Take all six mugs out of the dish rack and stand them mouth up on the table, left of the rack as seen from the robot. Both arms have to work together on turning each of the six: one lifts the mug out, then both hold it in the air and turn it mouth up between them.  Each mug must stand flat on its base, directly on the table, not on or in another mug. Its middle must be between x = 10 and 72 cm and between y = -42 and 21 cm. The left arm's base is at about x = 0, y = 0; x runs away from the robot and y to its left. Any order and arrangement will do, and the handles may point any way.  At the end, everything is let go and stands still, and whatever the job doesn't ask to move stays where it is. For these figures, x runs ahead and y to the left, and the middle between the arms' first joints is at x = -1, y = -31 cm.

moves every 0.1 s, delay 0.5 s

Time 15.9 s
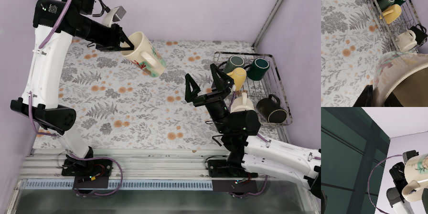C560 R532611345451446569450582528093 L472619374566569529573449455010

R517566524491508440500 L417556544504495518491
R519565523489508442500 L415559545503494519491
R521568522487506442500 L415557544504494519491
R523568520486504444500 L415555543504494519491
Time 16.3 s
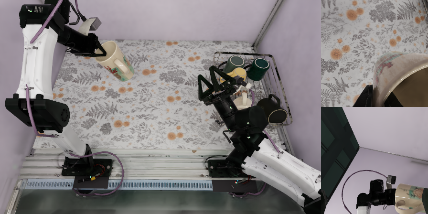C560 R538621351448466578496592538093 L444634382548581534586465462010

R528569522483502444500 L425552538504495516491
R531571522480500446500 L433550534504495514491
R535571521477497447500 L454544524504497509491
R537570518475496449500 L471538517504498505491
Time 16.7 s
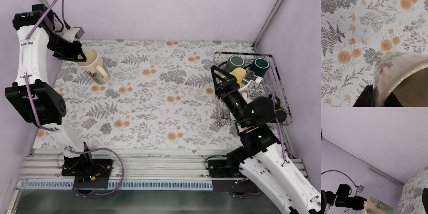C560 R547627358452486586542583537093 L418653393527590534594482472010

R540569516473492451500 L487527510504500501491
R542569513472489454500 L495519507504501499491
R547570513469484458500 L497516506505501499491
R550571512466481461500 L498517504504501499491
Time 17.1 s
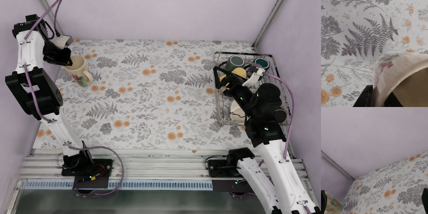C560 R559636366462512592579555526093 L397671402511594533598496479010

R552572513465477469500 L499517503504501499491
R553569512465475476500 L498514503504501499491
R552563511468479486500 L499512502504501498491
R547556511471484494500 L500512501503501498491
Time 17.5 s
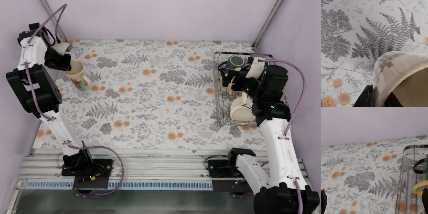C560 R575647377475541588596519519093 L394679404509594533598498480010

R523542498478488500500 L500512501503501498491
R504530486483491504500 L500512501502502498491
R490523476486494506500 L500512502502502498491
R488518476487496508500 L500512502
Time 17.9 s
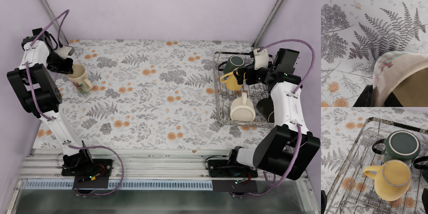C560 R596662389483568571596494529093 L395684403509594532598497480010

R489517477487497508500 L500512502
R489517477487497508500 L500512502
R489517478487497509500 L500512502
R489516479488498509500 L500512502
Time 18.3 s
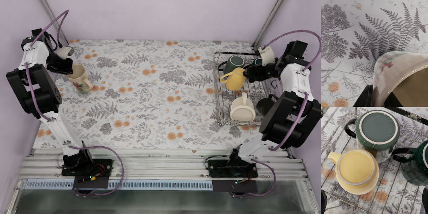C560 R606668394483575564593490535093 L394684403509594533598497480010

R489516479488498509500 L500512502
R489517479488498509500 L500512502
R489517479488498509500 L501511502
R489517479488498509500 L501512502
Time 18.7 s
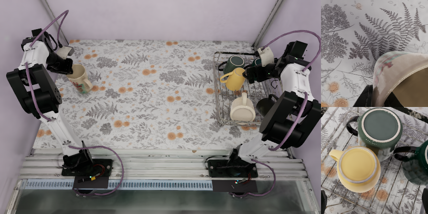C560 R605668393483576563593490536093 L394684403509594533598497480010

R489517479488498509500 L501512502
R490517479488498509500 L501511502
R490517479488498509500 L501511503
R489517480488498508500 L501512503
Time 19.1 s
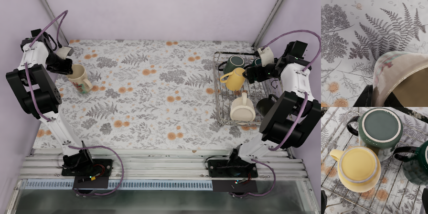C560 R605668393483576563593490537093 L394684403510594534598497481010

R490516481488499507500 L501512503
R491516481488499507500 L501512503
R491516481488499507500 L501512503
R492516481489499507500 L501511503
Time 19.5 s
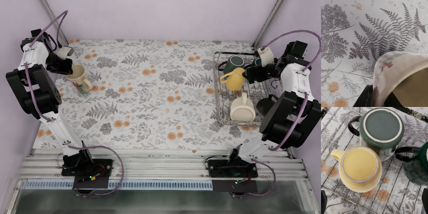C560 R605668393482576563592491537093 L394684403510594534598497481010

R492516482489499507500 L501512503
R492516482489499507500 L501512503
R491515482489499507500 L501512503
R491515482489499507500 L501512503
